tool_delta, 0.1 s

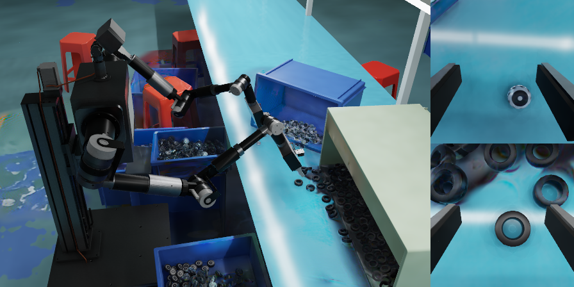R 347 1105 1425, 52 85 8, 15 0 -99, 53. L 222 1113 1730, 33 94 7, 20 0 -98, 48. Camera 1172, 0 56 83, 100 0 0

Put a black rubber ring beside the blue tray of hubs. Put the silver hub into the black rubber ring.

R500502501500500500499 L484506503498500506498
